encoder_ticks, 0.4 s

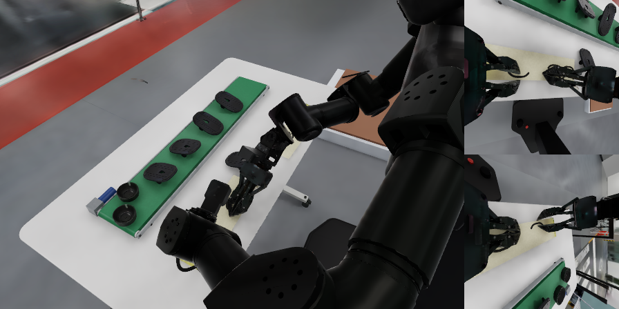R joints -24 -11 58 -100 -4 51 25, 356 186 14, 19 70 -69, 97 -26 1, 0. L joints -50 76 -82 -103 20 10 -46, 345 279 16, 1 -47 -88, -100 -2 0, 19. Camera 113 645 799, 33 -62 -72, -88 -47 0
1778,1922,2705,915,2000,2629,2327,0,1481,2909,1120,878,2281,2160,1526,19

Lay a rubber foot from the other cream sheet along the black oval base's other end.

1759,1908,2727,919,1956,2626,2295,0,1483,2906,1120,879,2280,2161,1532,0
